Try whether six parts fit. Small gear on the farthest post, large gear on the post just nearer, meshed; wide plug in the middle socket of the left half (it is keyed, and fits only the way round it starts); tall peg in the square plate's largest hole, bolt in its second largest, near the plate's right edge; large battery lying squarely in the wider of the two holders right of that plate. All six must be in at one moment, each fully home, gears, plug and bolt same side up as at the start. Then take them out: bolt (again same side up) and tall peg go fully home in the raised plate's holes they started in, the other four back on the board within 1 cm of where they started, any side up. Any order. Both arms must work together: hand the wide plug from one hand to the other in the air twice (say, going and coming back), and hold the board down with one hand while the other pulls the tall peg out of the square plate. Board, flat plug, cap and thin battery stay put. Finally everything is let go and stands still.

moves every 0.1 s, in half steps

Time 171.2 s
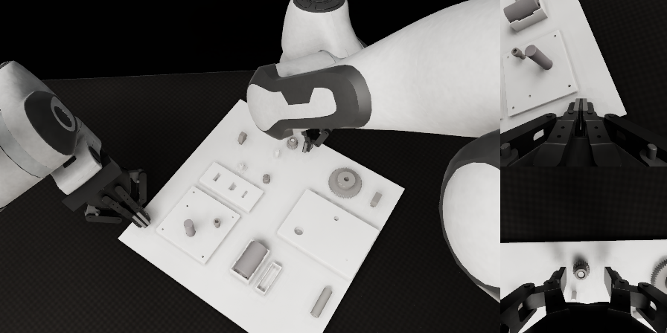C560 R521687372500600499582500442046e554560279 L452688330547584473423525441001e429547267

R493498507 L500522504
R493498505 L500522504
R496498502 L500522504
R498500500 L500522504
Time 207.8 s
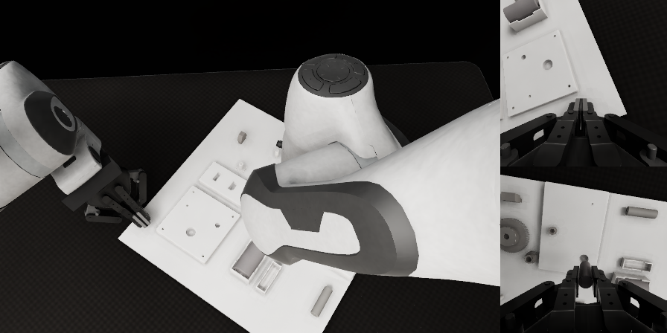C560 R521670326502600500457501410015e552531243 L452688330547584473423525441001e429547267

R499496506502496504490 L500522504
R499496506500496504490 L502522504
R499496506500496504490 L502522504
R498496504500496504490 L500522504
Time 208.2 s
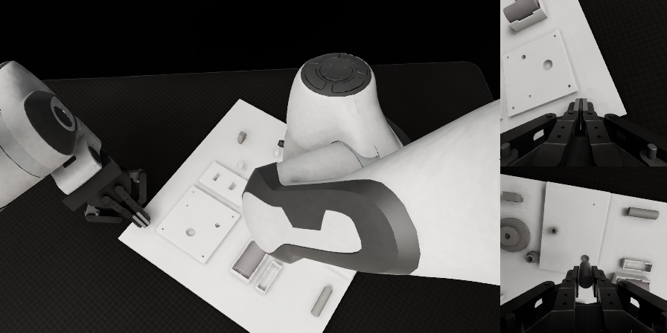C560 R522670326502600500458501409015e552531243 L452688330547584473423525441001e429547267

R496498504 L502522504
R496498502 L500522504
R494500501 L500522504
R496500500 L502522504
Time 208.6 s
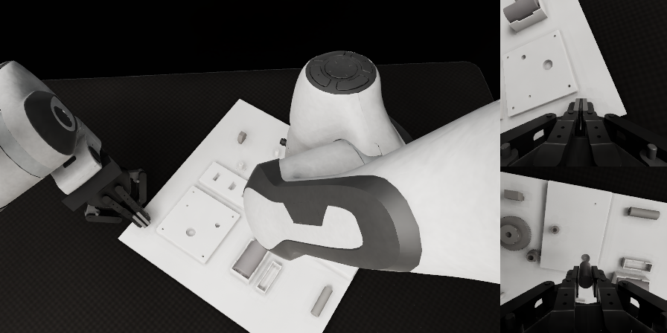C560 R522670326501600500459500409015e552531243 L452688330547584473423525441001e429547267

R496500500 L502522504
L500522504
L500522504
L500522504
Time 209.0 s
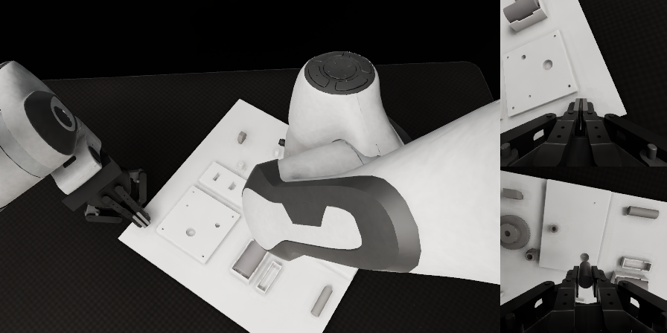C560 R521670326500600500459500409015e552531243 L452688330547584473423525441001e429547267

L502522504
R500510502 L502522504
R500520502 L502522504
R500534502 L500522504
R500548502 L500522504
R500548500 L502522504
R500552500 L502522504
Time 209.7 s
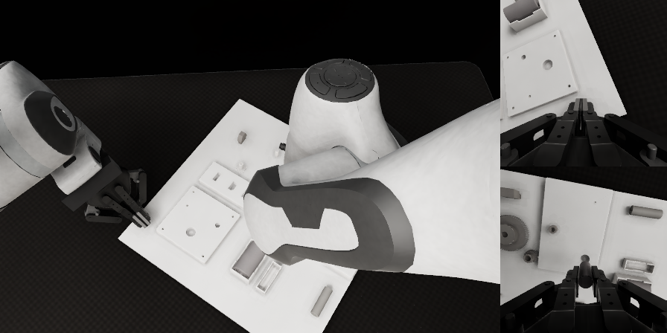C560 R522673326500600501459501409015e552532244 L452688330547584473423525441001e429547267

R498548502 L502522504
R498544504 L500522504
R498536504 L500522504
R498534504 L502522504
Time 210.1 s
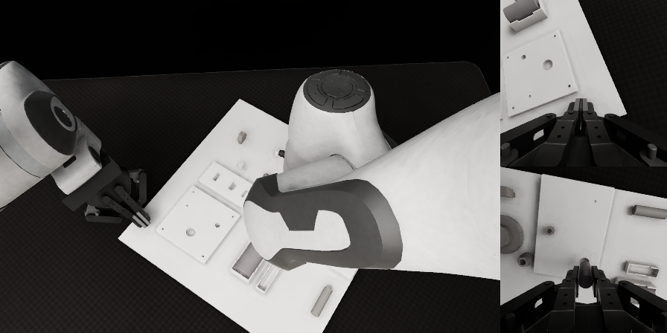C560 R522676326500600500459500409015e551533247 L452688330547584473423525441001e429547267

R498534504 L502522504
R498534504 L500522504
R498534504 L502522504
R498532504 L502522504
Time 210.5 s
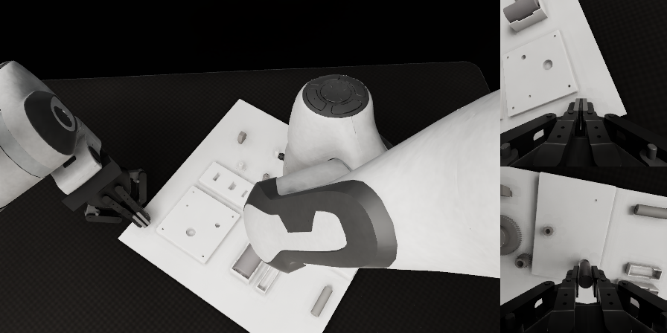C560 R522678326500600500459500409015e550534248 L452688330547584473423525441001e429547267

R498528504 L500522504
R497526506 L500522504
R497524506 L502522504
R497524506 L502522504
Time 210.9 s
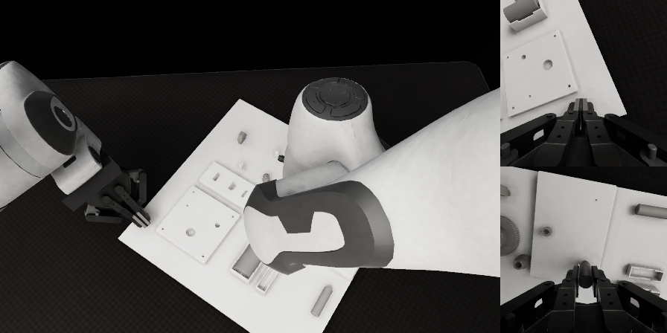C560 R522679326500600500459500409015e550534249 L452688330547584473423525441001e429547267

R497522506 L500522504
R497522506 L500522504
R497520506 L500522504
R497520506 L502522504
R497518506 L502522504
R497514506 L502522504
R497508508 L502522504
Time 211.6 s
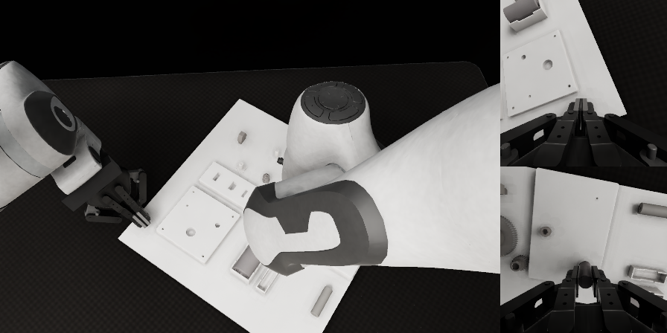C560 R521681326500600500459500409015e549535251 L452688330547584473423525441001e429547267

R500506504 L500522504
R500506502 L500522504
L502522504
L500522504
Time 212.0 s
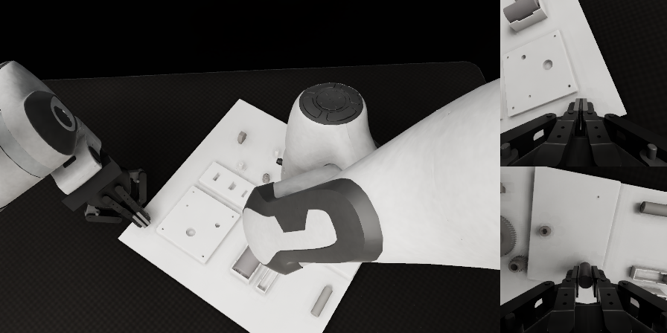C560 R521682326500600500459500409015e549536252 L452688330547584473423525441001e429547267

R500496502 L500522504
R500496500 L502522504
R500496500 L502522504
R500496500 L502522504
R500496500 L502522504
R500496500 L502522504
R500496500 L500522504
R500496500 L500522504
R500496500 L502522504
R500496500 L502522504
R500496500 L500522504
R500496500 L500522504
R500496500 L502522504
R500502500 L502522504
R500508500 L500522504
R500512500 L500522504
R500516500 L502522504
R500522500 L502522504
R500524500 L500522504
R500528500 L500522504
R500526500 L502522504
R500524500 L502522504
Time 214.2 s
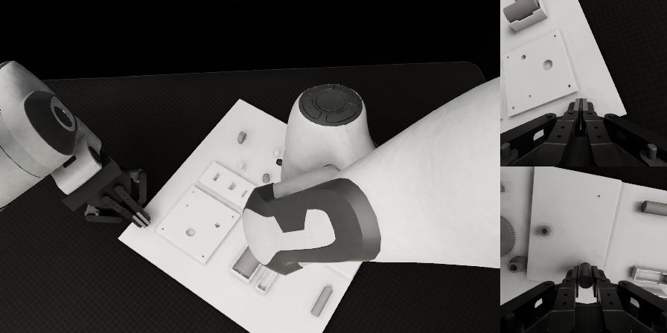C560 R521683327500600500459500409015e549536252 L452688330547584473423525441001e429547267

R500522500 L500522504
R500520500 L502522504
R500520500 L500522504
R500518500 L500522504
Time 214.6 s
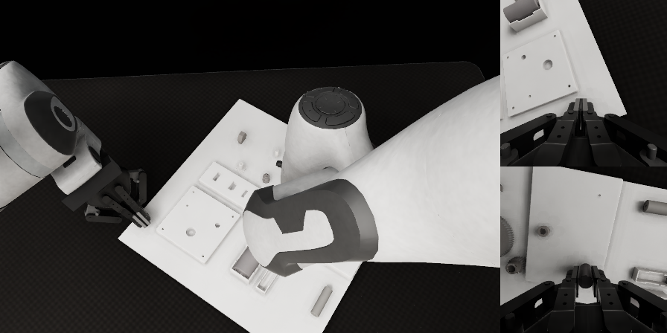C560 R521684326500600500459500409015e548537253 L452688330548584473423525441001e429547267

R500514500 L502522504
R500510500 L502522504
R500510500 L500522504
R500504500 L502522504
R500498500 L500522504
R500498500500500500521 L500522504
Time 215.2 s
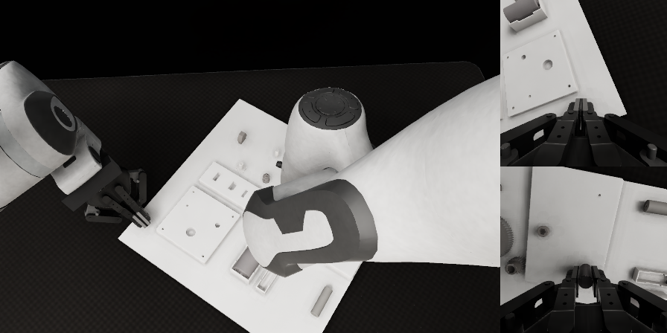C560 R521684326500600500459500409015e548537253 L452688330547584473423525441001e429547267

R500498500500500500521 L500522504
R500498500500500500521 L502522504
R500498500500500500511 L502522504
L500522504
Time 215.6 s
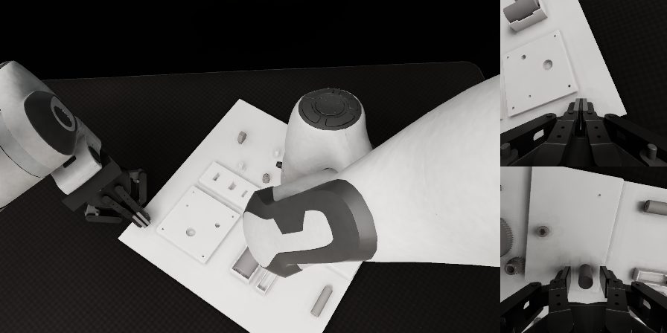C560 R521685327500600500459500409036e548537253 L452688330548584473423525441001e429547267

L502522504
L500522504
L500522504
L502522504
L502522504
L500522504
R500484498 L502522504
R500472498 L502522504
R502458498 L500522504
R503446494 L500522504
R503438492 L502522504
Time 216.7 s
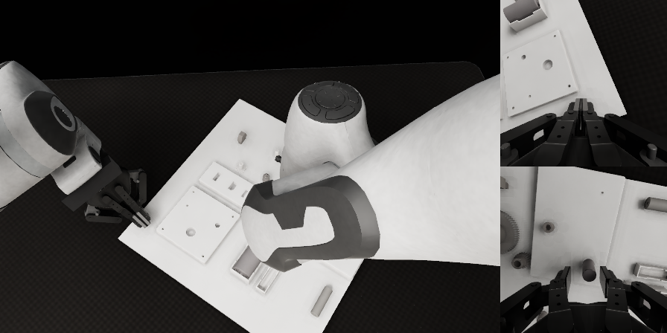C560 R521682328500600501459501409036e549536252 L452688330548584473423525441001e429547267

R505434489 L502522504
R504434486 L500522504
R504434484 L500522504
R479446468498506500507 L502522504
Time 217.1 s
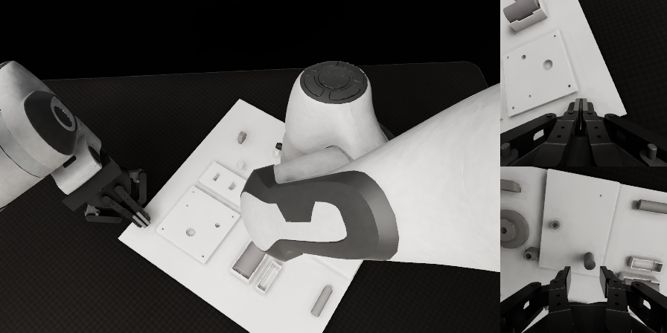C560 R520674328500600501459501409036e550533247 L452688330548584473423525441001e429547267

R457456451498510500507 L500522504
R437484437498514500540 L500522504
R426506425498516500536 L502522504
R426522423498516498534 L502522504
